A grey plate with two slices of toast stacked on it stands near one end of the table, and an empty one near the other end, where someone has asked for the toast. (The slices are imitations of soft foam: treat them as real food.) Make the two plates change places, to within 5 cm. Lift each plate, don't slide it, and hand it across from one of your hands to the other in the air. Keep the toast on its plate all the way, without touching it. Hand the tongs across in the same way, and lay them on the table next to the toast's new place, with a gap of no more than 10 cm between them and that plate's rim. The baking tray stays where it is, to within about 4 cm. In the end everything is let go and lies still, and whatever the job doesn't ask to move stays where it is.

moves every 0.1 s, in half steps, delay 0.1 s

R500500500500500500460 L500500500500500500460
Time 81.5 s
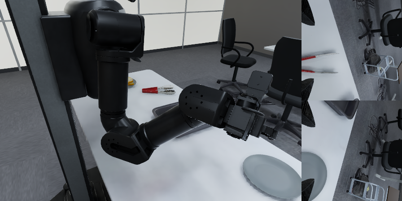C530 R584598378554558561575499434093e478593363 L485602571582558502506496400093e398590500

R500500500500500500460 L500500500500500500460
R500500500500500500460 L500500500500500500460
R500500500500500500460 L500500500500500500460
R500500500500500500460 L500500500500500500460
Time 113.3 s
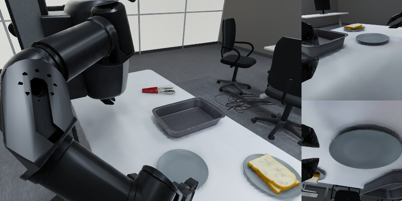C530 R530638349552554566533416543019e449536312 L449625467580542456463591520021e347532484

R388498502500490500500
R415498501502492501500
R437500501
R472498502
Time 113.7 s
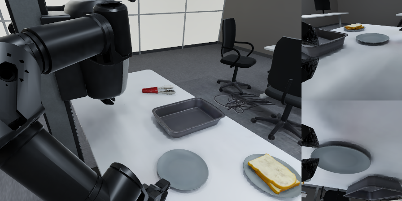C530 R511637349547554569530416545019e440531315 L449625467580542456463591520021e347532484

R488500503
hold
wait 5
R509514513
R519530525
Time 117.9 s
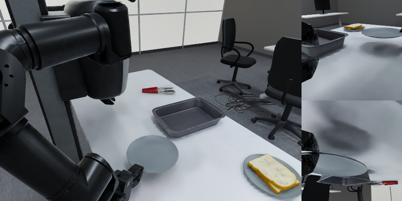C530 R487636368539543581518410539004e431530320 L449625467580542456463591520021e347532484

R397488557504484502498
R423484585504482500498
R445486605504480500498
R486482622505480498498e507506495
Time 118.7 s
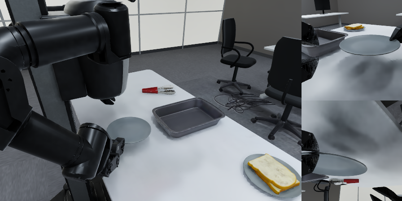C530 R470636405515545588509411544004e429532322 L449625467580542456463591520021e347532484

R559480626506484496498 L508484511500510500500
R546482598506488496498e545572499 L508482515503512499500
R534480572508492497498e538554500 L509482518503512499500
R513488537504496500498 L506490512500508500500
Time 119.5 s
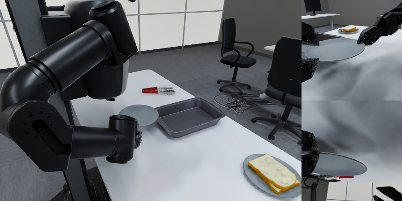C530 R481634429506543590503410543004e438549322 L451621470575541449465591523021e348532492

R499490506
R500492504
R501496503
hold
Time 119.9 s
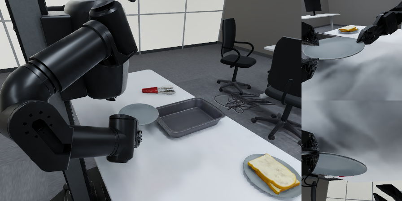C530 R481633429506542590503409542004e438549322 L451621470575542449465591523021e348533492

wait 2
L513516495
L529532490
L539540483
L543542481
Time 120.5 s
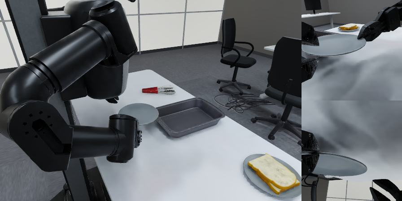C530 R481633429506542590503409542004e438549322 L455625469575542449465591523021e349538492

L541530480
L536518480
L529514481
L527514480
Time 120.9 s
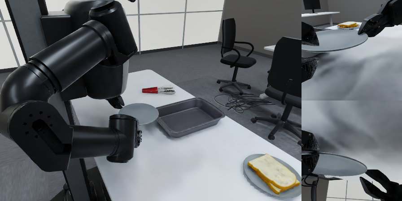C530 R481633429506542590503409542004e438549322 L462631465575542449465591523021e352548491

L519508487501498498489
L512502493501498498489
L504500495500500500481
L503500499500500500486
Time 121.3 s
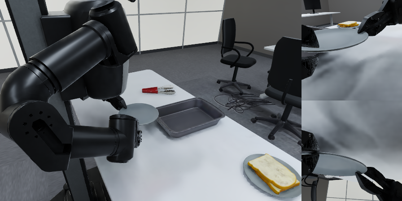C530 R481633429506542590503409542004e438549322 L465633463576542450465591523010e354551490

L501498498498500499494
hold
hold
hold
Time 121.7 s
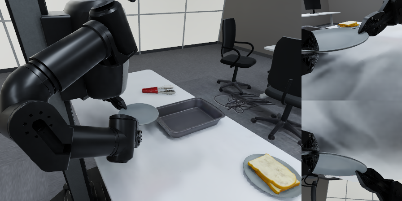C530 R481633429506542590503409542004e438549322 L465633463576542450465591523003e354552490

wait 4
R500500500500500500514
R500500500500500500513
R500500500500500500510
hold
hold
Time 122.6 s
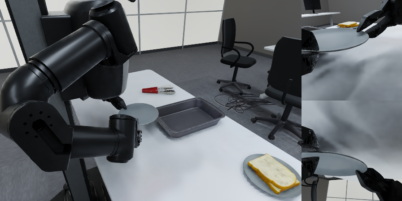C530 R481633429506542591503409542015e438549321 L465633463576541449465591523003e354552490

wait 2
R498492481
R498484463
R496474440497498501507
R495468427497500501507
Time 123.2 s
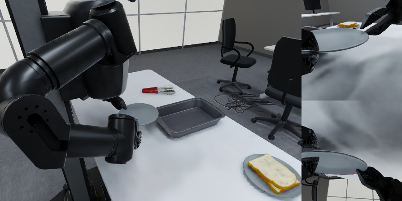C530 R481630425506542591503409541016e439545320 L465633463576541449465591523003e354552490

R532462458491506518510 L492500521500496500498
R571456496485512535507 L485500540500492500498
R600446528484512537508 L471504570502488501498
R605450540484512539505 L462504593502484501498
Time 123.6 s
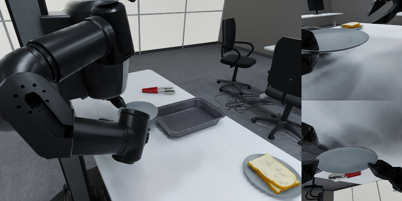C530 R493621420503551586527417548027e449540314 L463632470578540453465592520003e353549491

R606450547484512541507 L457508608503480504498
R602450547484510541506 L456508610503480504498
R599450548484510541508 L455506612501480503498e492470525
R600448550484512541506 L455506612501480503498e496472527
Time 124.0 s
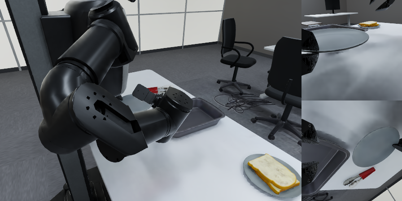C530 R512612427495560580555435552033e471544311 L456632489584541463463591516003e351544493

R601448549483512541507 L454506609503482504498
R601446549484510539505 L456504610502480501498
R591456542487508531508e637466542 L457504608502480501498
R571472523489508519506e570502534 L471506564501488503498
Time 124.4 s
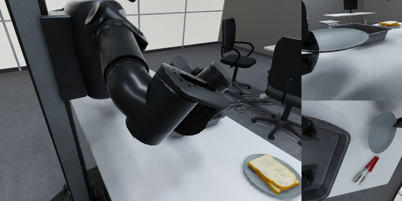C530 R532603437482565574577463552041e502541315 L448632511588541475461591510003e351540497

R572470526489510523500 L473504565501490503498
R554470526493506519500 L481502544499492502498
R564458538494508522500 L476504568502488501498
R579458538488512534500 L468500589500484500498
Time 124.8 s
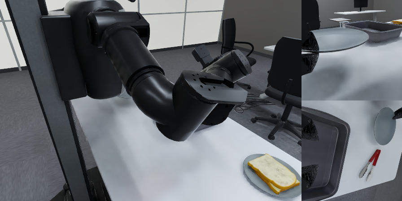C530 R544598441475568569585482549045e514547325 L443633523589541482459591507003e351540500

R575456538492510525505 L462502611504480502498
R552466530497506516505 L463502609502480501498
R525486512498504508500 L463502609500480500498e512500539
R509496504 L464502611502480501498e515502543
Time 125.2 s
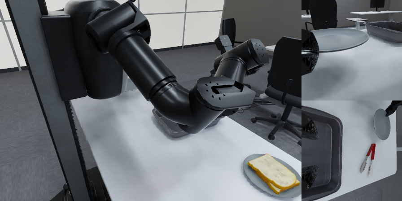C530 R556592447467567567590500544049e523555338 L436633544591541494459591501003e353541505

L463502609503482504498
L466500608501482503498
L467500611502480501498
L467502611502480501498
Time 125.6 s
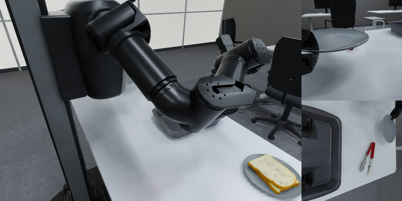C530 R556591447467566567590500544050e524555338 L429633566590542507458591495003e356542514

L470514599500482500498
L474528587500484500498
L485552550500490500498
L493568519
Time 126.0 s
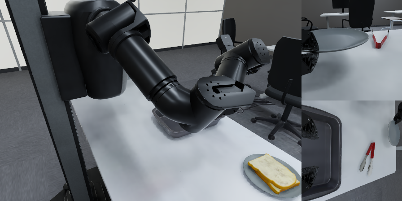C530 R556591447467566567590500544050e524555338 L423637585589541518460591491003e363547522

L498564504500500504498
L500552504499500506498
L501532503497500510498
L500522500498500514498
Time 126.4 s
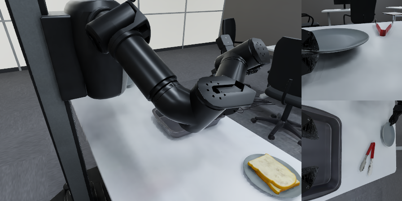C530 R557591447467566567590500544050e524555338 L423649586587546518455589489003e369554526

L499514502498500513498
L498512504498500513498
L496514500499500511498
L491514496498500508497
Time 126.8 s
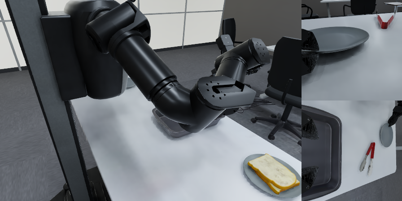C530 R557591447467566567590500544050e524555338 L424650586584551518450586488003e369553526

L487512496499500506517
L483508494499500506517
L488504497499500502513
L493502501500500500505
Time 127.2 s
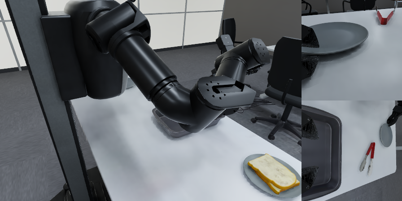C530 R557591447467566567590500544050e524555338 L423651586583554517448584488016e368553526

L496504500
L496504498
L496504498
L498504499
hold
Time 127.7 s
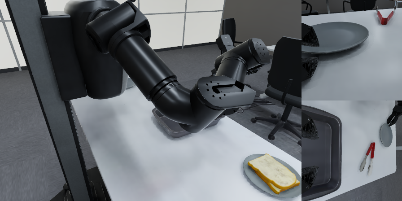C530 R557591447467566567590500544050e524555338 L422652586583554517448584488018e368553526

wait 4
L486492498
L472486493
L458474491
L456466490
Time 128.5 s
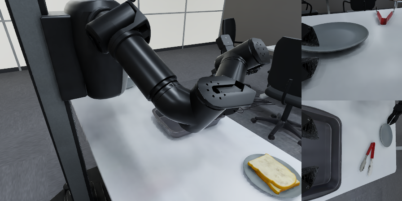C530 R557591447467566567590500544050e524555338 L419650585583554517448584488018e366550525

L458444486496496503500
L466424483492492503500
L517440475478482505508
L568466470464472505508
